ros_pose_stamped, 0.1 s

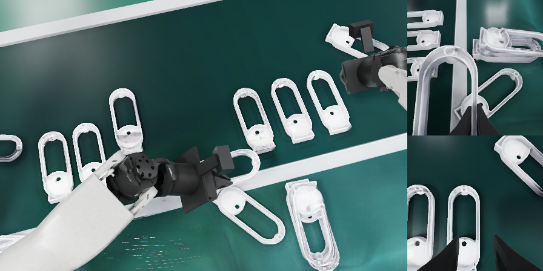R 639 -460 119, 52 0 -85, 1 -100 1, 36. L 455 -120 155, -1 -77 -64, -100 3 -3, 6. Camera 166 -3 1008, 42 -11 -90, -25 -97 0
right_pose: {position: {x: 0.6395, y: -0.4601, z: 0.1192}, orientation: {x: 0.962, y: 0.006, z: 0.272, w: 0.001}}
right_gripper: {position: 0.0355}
left_pose: {position: {x: 0.4547, y: -0.1203, z: 0.1545}, orientation: {x: 0.626, y: -0.655, z: 0.304, w: 0.296}}
left_gripper: {position: 0.0055}

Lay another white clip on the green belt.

right_gripper: {position: 0.0360}
left_pose: {position: {x: 0.4974, y: -0.1073, z: 0.1473}, orientation: {x: 0.728, y: -0.509, z: 0.379, w: 0.259}}
left_gripper: {position: 0.0000}
